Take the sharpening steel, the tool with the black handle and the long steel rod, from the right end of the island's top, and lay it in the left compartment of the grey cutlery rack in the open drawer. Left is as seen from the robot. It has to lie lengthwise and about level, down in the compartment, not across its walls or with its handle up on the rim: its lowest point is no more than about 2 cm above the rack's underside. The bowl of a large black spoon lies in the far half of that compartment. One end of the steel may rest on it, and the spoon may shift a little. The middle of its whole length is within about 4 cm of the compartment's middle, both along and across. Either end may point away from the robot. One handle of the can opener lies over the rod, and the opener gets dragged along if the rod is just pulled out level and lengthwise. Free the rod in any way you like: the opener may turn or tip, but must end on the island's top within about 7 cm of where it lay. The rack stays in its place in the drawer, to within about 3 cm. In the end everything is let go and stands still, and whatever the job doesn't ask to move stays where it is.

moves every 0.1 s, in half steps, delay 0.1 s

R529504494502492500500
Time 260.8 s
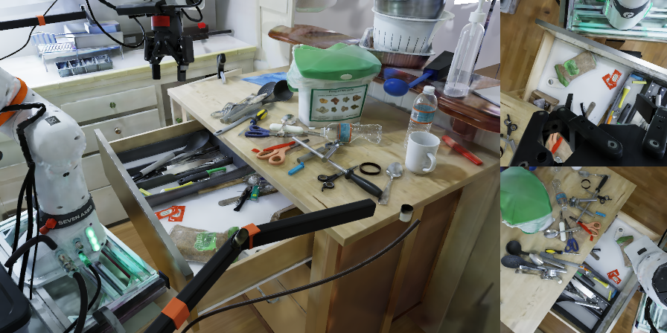C533 R453588476496596472421514559088e371519412

R559510486504484503500
R586514480506476503500
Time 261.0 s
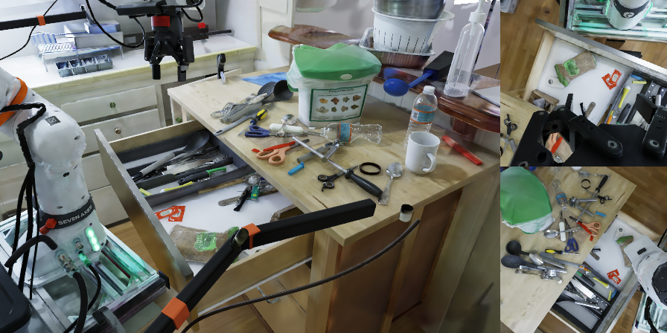C533 R454588476497596472420514558088e371519412

R575512482504482503500
R581510481504480503500
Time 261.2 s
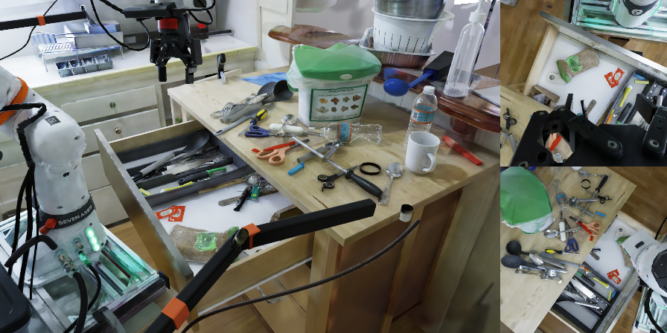C533 R459590475497596474417512554088e373518412

R587506482502476502500
R600506480504472501500
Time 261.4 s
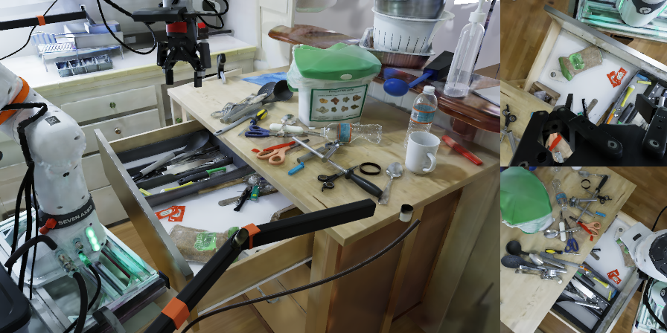C533 R463591474497597475415511551088e375518413

R581504483502480500500
R583506482502480502500
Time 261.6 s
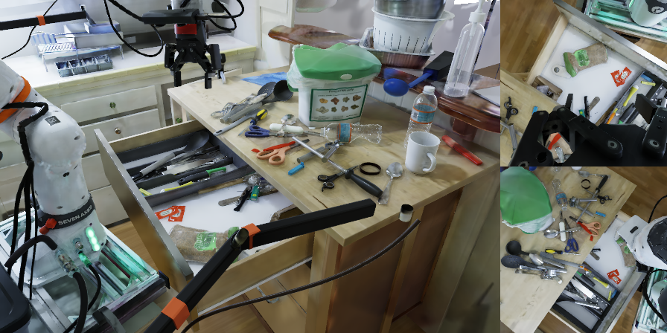C533 R469592472498597476412510546088e378517414

R590506480502476502500
R602506478504472503500
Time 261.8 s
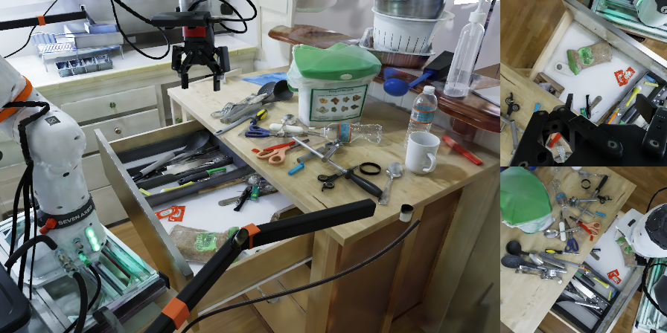C533 R474593471499597476410509542088e380516416

R583504482502478500500
R586504480502478500500
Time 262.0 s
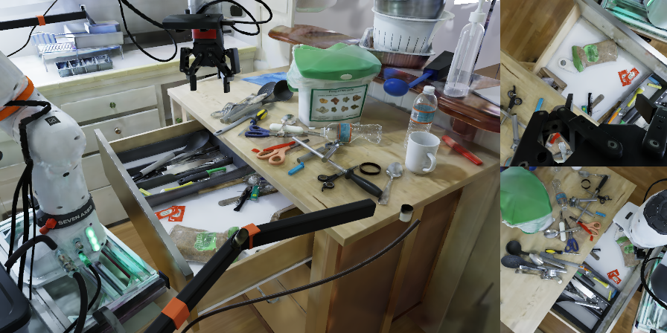C533 R482594470499598478407507535088e383516418

R592506481502476500500
R602506478504474501500
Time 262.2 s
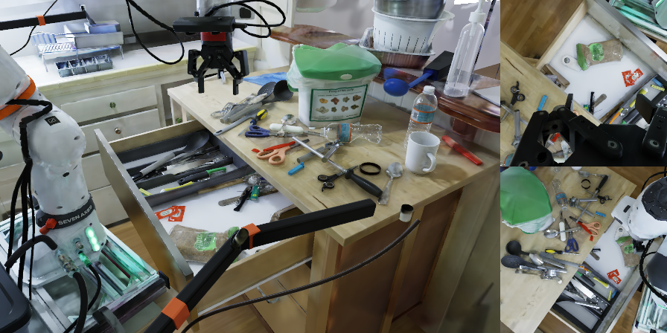C533 R485595469500598479405507532088e385515419

R584504480502480500500
R588506478502480502500
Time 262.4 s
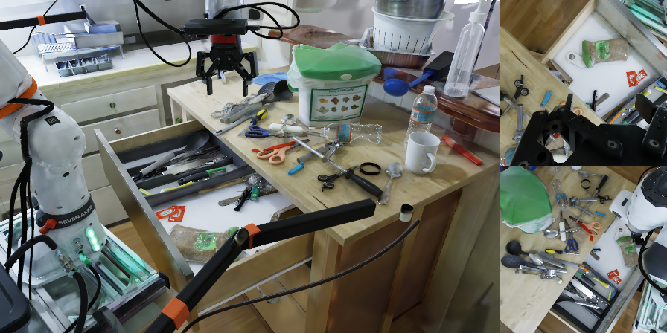C533 R491595468501598480404506527088e388515420

R592506479502476502500
R604508478504472503500
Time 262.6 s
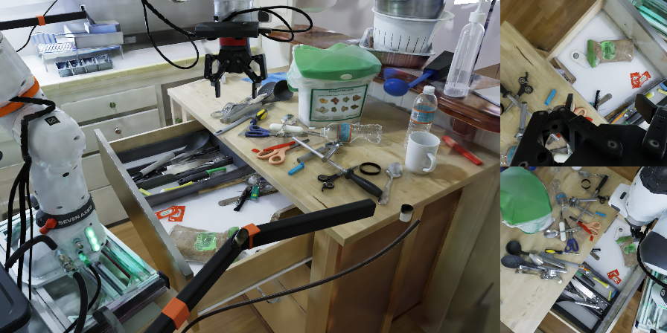C533 R496596466501598481403505522088e391514422

R583506484502480500500
R585508484504480503500
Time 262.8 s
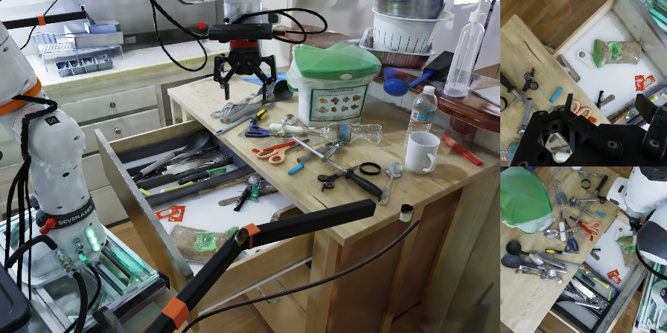C533 R502597465502598481401505516088e394514425

R589508486506478503500
R599508486508474503500
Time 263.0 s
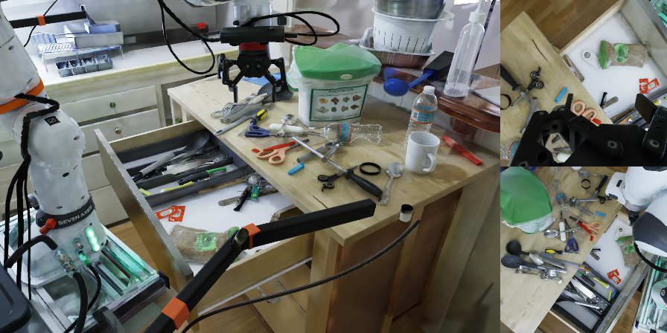C533 R507598463502598482401505512088e397514427

R581506487506480503500
R585508486504480503500
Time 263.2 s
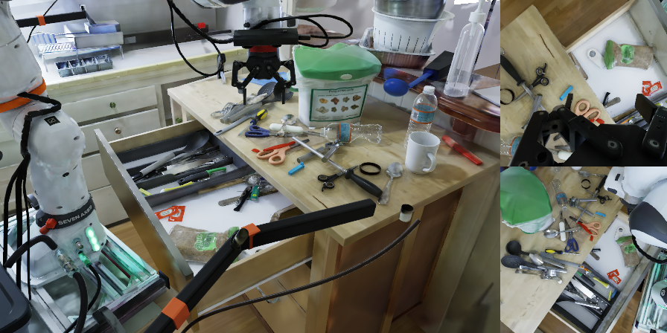C533 R513599462503599483400504506088e401514429

R591508487506476503500
R603510486508474503500
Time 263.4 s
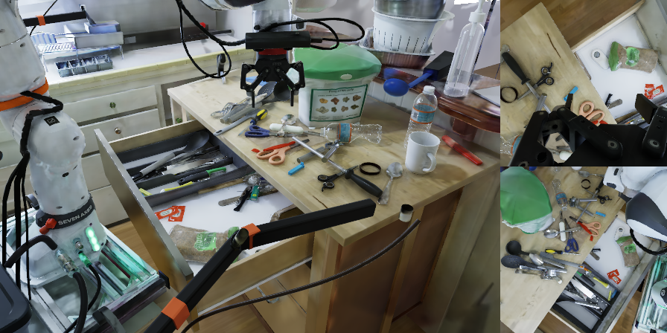C533 R518600461503599484400503501088e404515432

R583508487506480503500
R589508484504480503500
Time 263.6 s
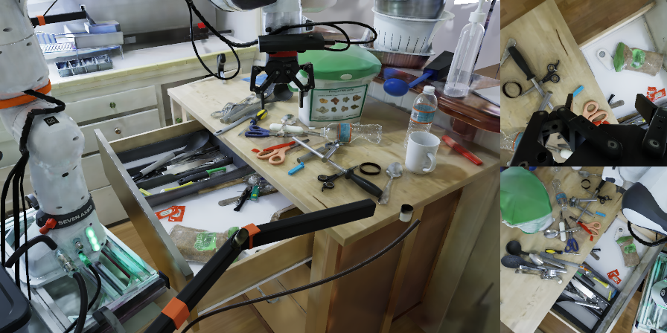C533 R524600460503599486400502495088e408515435

R593510485504476501500
R605510485506474501500
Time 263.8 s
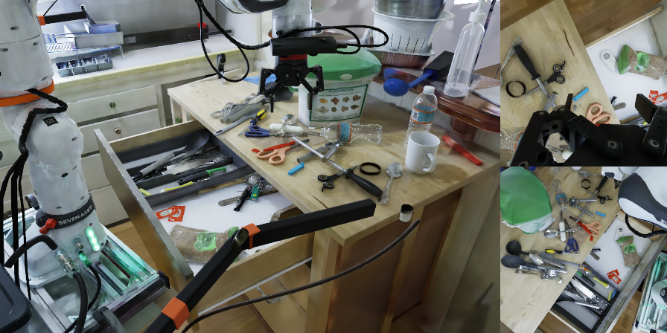C533 R529601459502599487400501491088e412516437

R585506486506480501500
R589508484504480503500
